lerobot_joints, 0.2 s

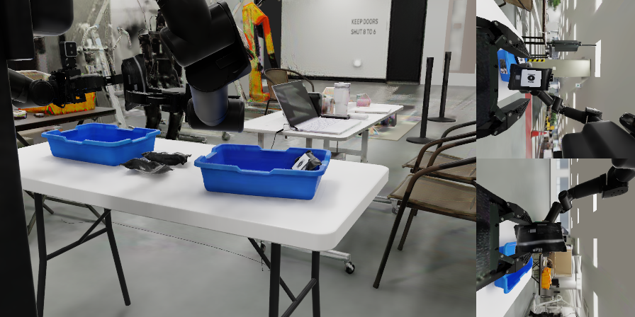R joints -17 -26 45 -68 -34 -35 63, 322 25 233, 1 100 7, 100 -1 0, 67. L joints -10 29 -22 -72 38 -26 -85, 323 73 270, -2 -99 16, -100 2 -1, 100. Camera -666 -821 382, 85 46 -25, 48 -88 0
{"right_j1.pos": -17.0, "right_j2.pos": -26.2, "right_j3.pos": 44.5, "right_j4.pos": -67.6, "right_j5.pos": -34.0, "right_j6.pos": -34.8, "right_j7.pos": 63.4, "right_grip.pos": 65, "left_j1.pos": -10.2, "left_j2.pos": 28.7, "left_j3.pos": -22.4, "left_j4.pos": -72.0, "left_j5.pos": 37.8, "left_j6.pos": -26.1, "left_j7.pos": -85.3, "left_grip.pos": 97}

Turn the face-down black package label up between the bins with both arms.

{"right_j1.pos": -17.0, "right_j2.pos": -26.2, "right_j3.pos": 44.5, "right_j4.pos": -67.6, "right_j5.pos": -34.0, "right_j6.pos": -34.8, "right_j7.pos": 63.4, "right_grip.pos": 43, "left_j1.pos": -12.5, "left_j2.pos": 27.0, "left_j3.pos": -24.0, "left_j4.pos": -71.3, "left_j5.pos": 35.4, "left_j6.pos": -27.2, "left_j7.pos": -85.8, "left_grip.pos": 97}
